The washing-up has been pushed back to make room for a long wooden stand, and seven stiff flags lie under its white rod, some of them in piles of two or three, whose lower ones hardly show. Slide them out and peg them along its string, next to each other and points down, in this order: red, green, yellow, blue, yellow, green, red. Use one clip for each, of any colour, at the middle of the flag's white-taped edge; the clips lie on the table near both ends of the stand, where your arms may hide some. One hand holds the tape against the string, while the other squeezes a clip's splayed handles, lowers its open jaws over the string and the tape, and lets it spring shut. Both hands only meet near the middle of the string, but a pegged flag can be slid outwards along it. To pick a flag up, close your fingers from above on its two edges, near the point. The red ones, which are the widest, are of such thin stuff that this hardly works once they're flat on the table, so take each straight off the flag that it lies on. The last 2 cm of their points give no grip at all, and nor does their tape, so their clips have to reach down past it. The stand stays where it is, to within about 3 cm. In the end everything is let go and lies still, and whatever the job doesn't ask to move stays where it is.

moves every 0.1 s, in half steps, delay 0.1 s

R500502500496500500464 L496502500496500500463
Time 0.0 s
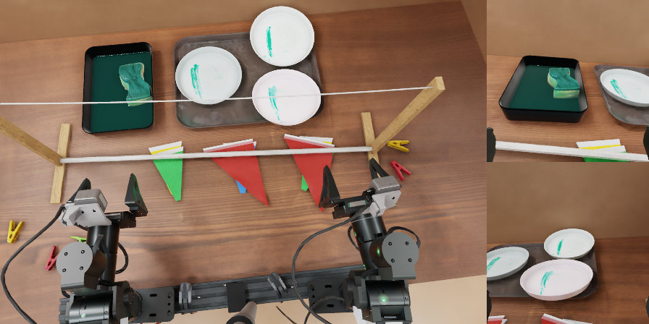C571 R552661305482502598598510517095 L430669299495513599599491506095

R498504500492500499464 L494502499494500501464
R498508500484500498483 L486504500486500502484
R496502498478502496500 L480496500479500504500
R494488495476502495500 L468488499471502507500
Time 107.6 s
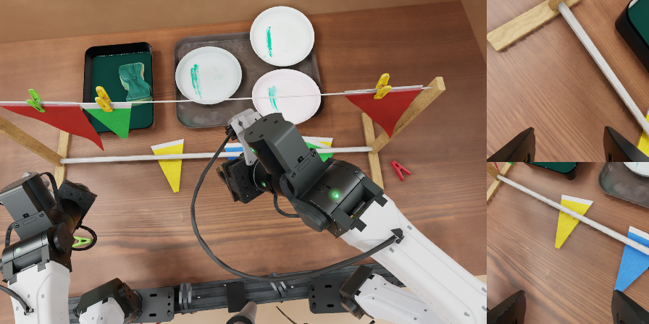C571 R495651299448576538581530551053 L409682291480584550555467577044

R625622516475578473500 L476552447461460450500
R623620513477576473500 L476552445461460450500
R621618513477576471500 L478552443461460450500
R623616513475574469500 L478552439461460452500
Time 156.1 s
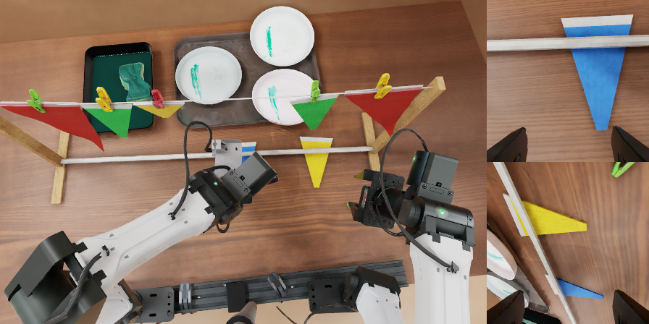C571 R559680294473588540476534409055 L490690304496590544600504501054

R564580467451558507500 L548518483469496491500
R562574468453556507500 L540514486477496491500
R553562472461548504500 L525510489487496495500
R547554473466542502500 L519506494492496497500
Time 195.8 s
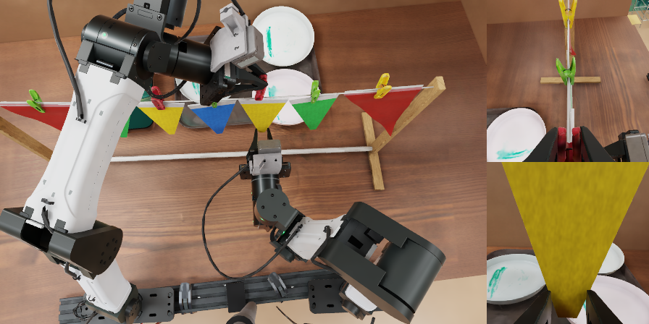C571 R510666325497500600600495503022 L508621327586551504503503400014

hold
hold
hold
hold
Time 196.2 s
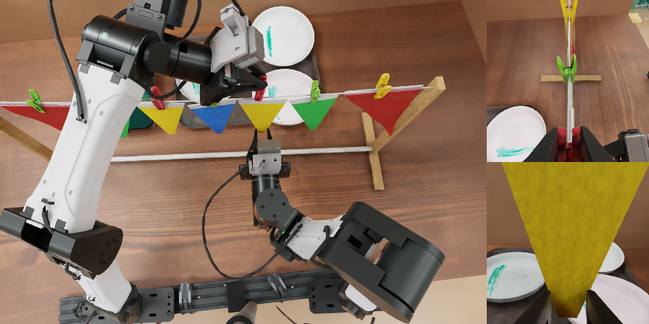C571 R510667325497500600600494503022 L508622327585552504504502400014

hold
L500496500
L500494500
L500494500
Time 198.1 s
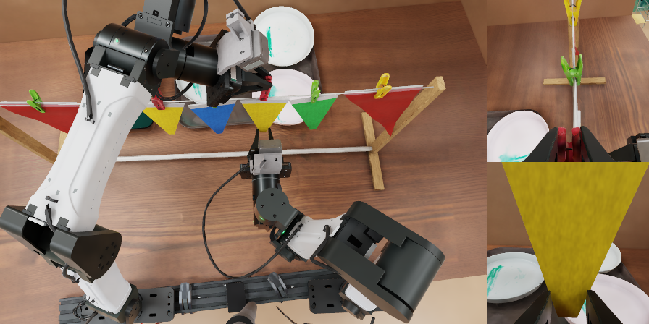C571 R510667325499500600600494501022 L511625328587550505503505400014

L499522488493498505490
L499522488493500505490
L499522488493500505490
L499520490495500506490
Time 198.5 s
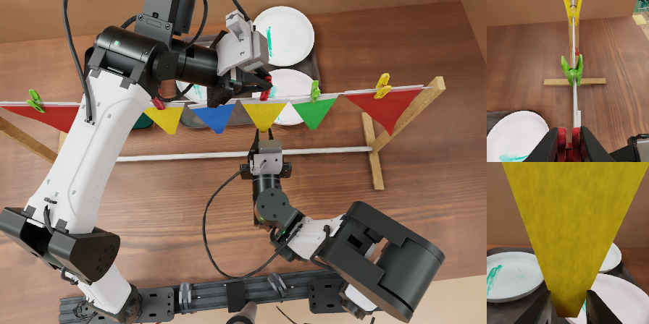C571 R511667325499500600600494501022 L511625328587550506504505400015

R498496502 L499518494495500506490
R498496502 L500516498496498504490
R498496502 L500516502
R498494502 L500514502
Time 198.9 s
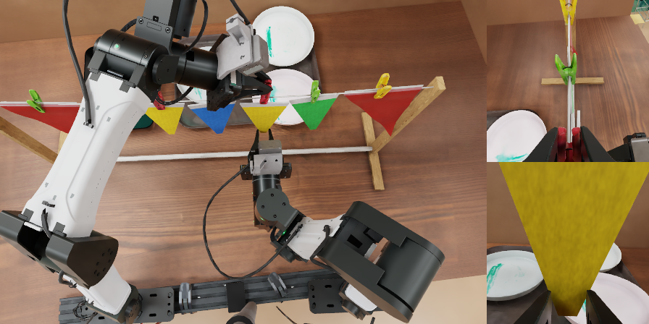C571 R511667325498501600600494502022 L511625327587550505503504400015

R498494502 L500514504
R498494502 L499514506
R498494502 L501514506
R498494502 L501514506
R498494500 L501514506
R496494500 L501512506
R498494500 L501512506
R498494502 L501512506
R498494502 L497508506
R498494502 L495502506
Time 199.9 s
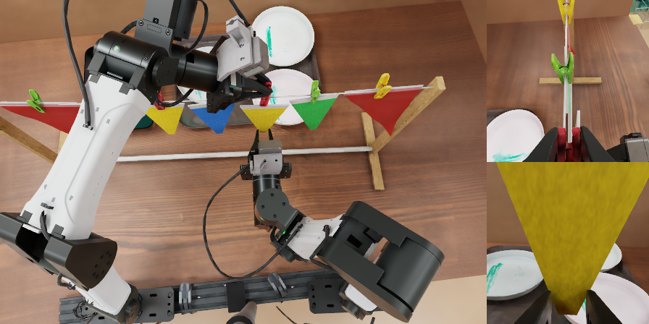C571 R511668325498501600600494502022 L511626326587550505504503400015

R498494500 L495494508
R498494500 L493486507
R502496500 L491480509
R504496500 L491474509
R506496501 L491468509
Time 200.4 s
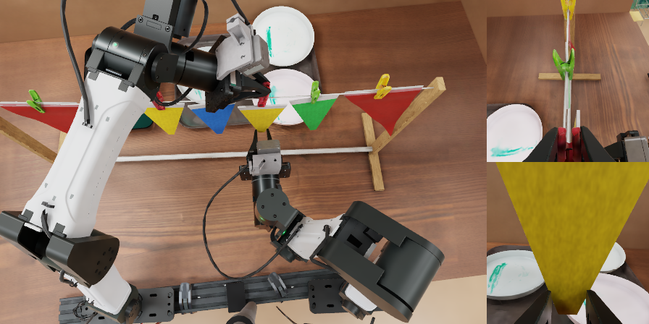C571 R510667325496501600600493504022 L510625326585553504505501400015

R506498501 L489464509506502497490
R506498501 L491466509509502495490
R506500501 L493466507509502493490
R506502501 L493468507509502493490
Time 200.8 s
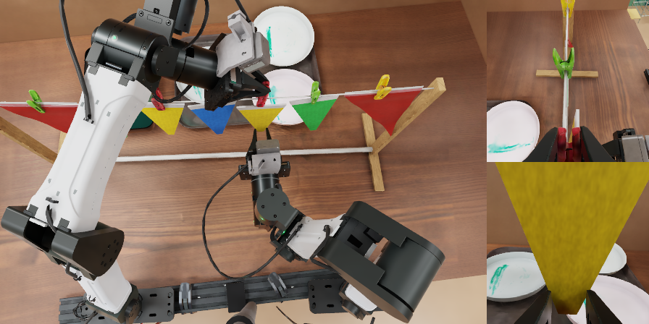C571 R509667325496500600600493504022 L510625326584554503504499400015

R508502501 L493468507511502493490
R508502501 L493468507511502493490
R506502499 L493470507511502493490
R506504499 L495472506509502493490
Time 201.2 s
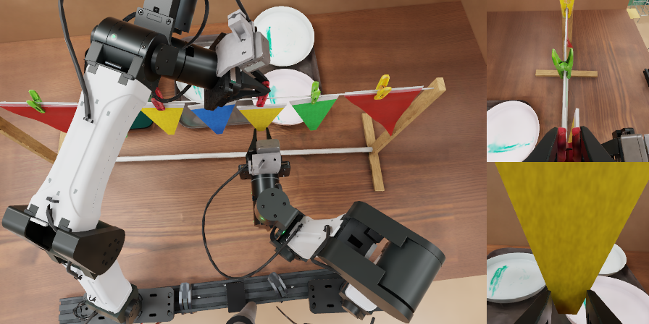C571 R509666325496499600600494504022 L510624326584554503504499400015

R504508498 L495478506507500493490
R500510500 L496480504505500494490
R498510500 L498482502505502494490
R496510500 L502484498505502494490
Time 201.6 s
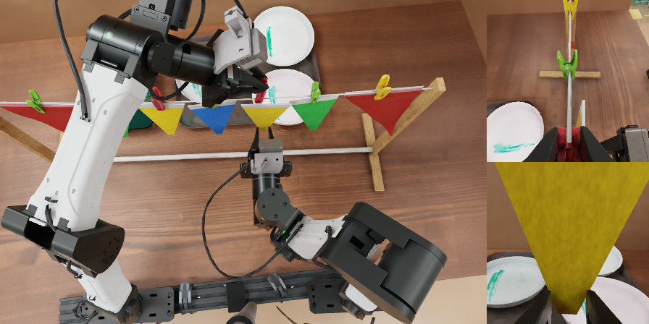C571 R510665326499499600600496501022 L509623327584554504504501400015

R496510500 L502492496
R496510500 L502496496
R496510500 L501500494
R496510500 L500500496
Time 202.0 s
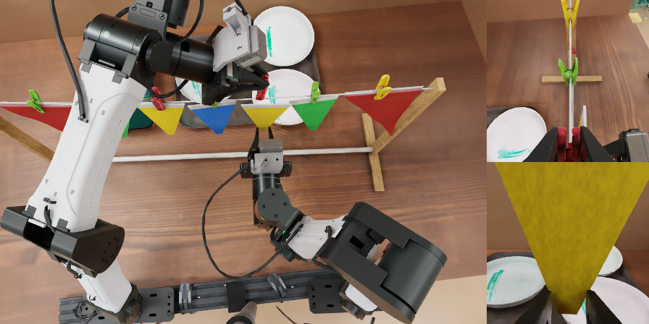C571 R510665326499499600600496501022 L509621327585552504503503400015

R498510500 L498500496
R498510500 L498500496
R498510500 L498500496
R498510500 L498498496
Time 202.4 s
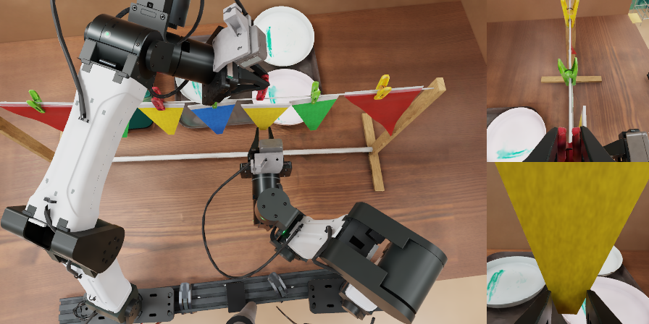C571 R510665326498499600600496501022 L509622327585552504503502400015

R498506498 L498496496
R500504498 L498492496
L498492496
L498492496
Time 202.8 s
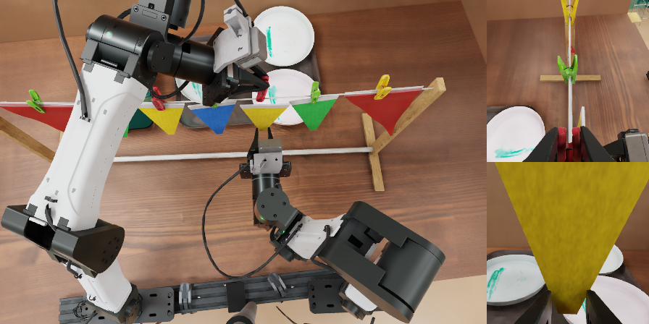C571 R510666326498500600600495502022 L509623327585552504503502400015

L498492498
L500496498
hold
hold
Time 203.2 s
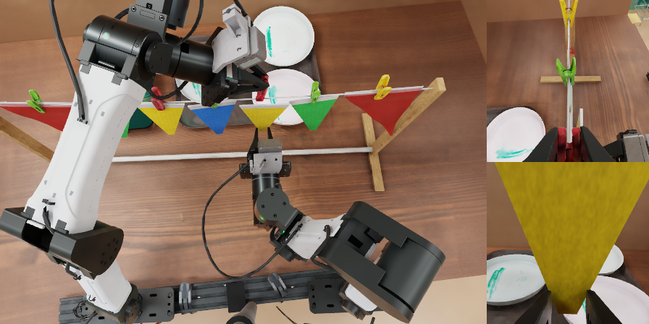C571 R510666326498500600600495502022 L509622326585552504503502400015

hold
hold
hold
hold
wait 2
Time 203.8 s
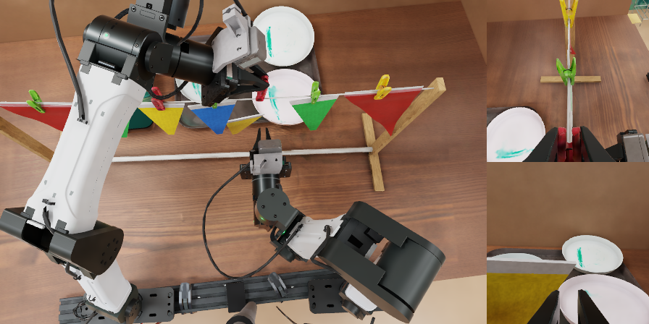C571 R510666325498500600600495502013 L509622326585552504503502400015

hold
hold
hold
hold
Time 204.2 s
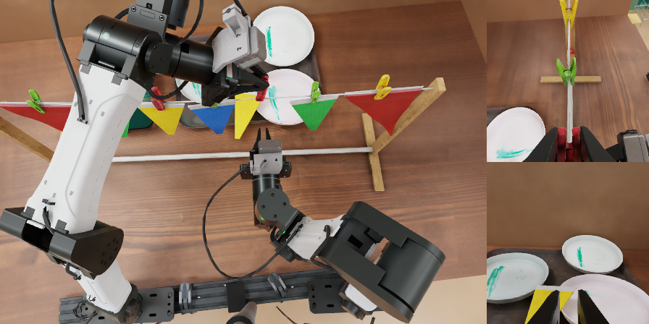C571 R510667325498500600600495502013 L509621326585552504503502400015

hold
hold
R498504498498500502538
R496508496496500502538
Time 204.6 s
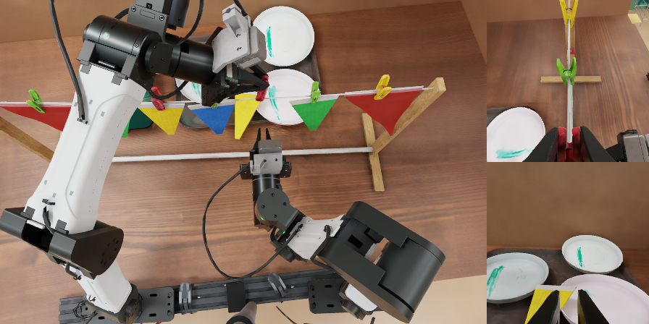C571 R510667325498500600600494502022 L509621326585552504503502400015

R493520489490500503518
R488526483487500507500
R483530474483500512500
R483532468480504516500
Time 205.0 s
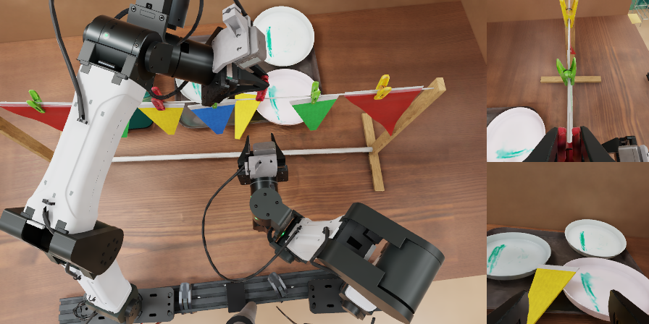C571 R509674324496510599599488505050 L509621326585552504503502400015

R483532468480506520500
R481528470481508524500
R476526479481510528500
R467522488481510530500
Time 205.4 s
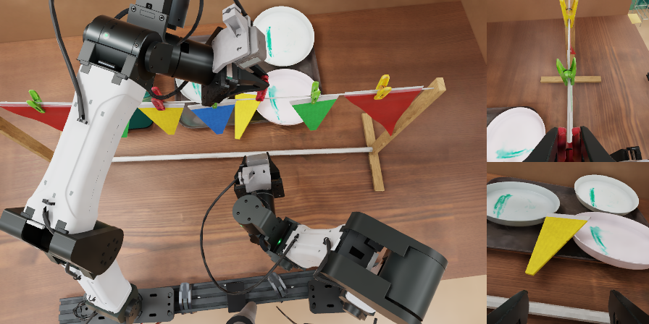C571 R507687317497529596598484509050 L509621326585552504503502400015

R458522501478512532500
R451532509474510531500
R446536516475508529500
R449538521475508525500
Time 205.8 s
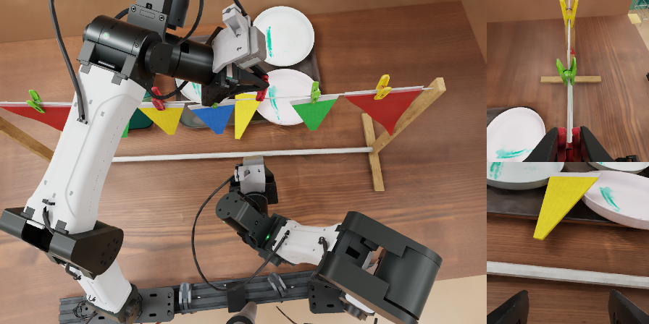C571 R505696315499545589599489506050 L509621326585552504503502400015

R457522522482506522500
R465510522490506521500
R476498520496506516500
R482494516499506512500
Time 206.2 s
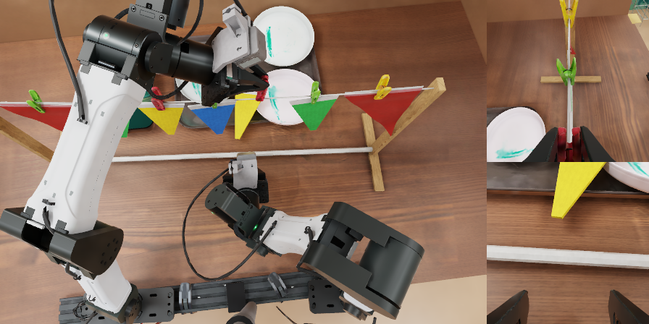C571 R500702316498555583600495506050 L509621326585552504503502400015

R484490514503506510500
R486488517503506508500
R486486517503506508500
R486486517505504509500
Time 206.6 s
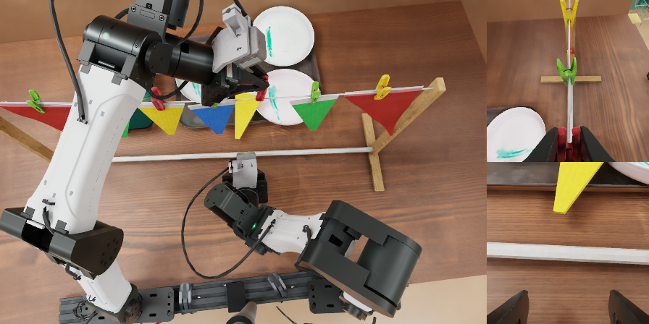C571 R499703316497556583600497505050 L509621327585552504503502400015

R491488513503504506500
R497496508
R498496504
hold
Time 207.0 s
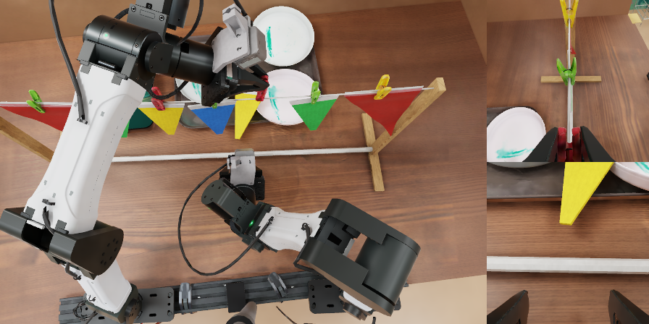C571 R498701317497555583600500504050 L509621327585552504503502400015

hold
hold
R501500506502504496500
R502500514501508494500
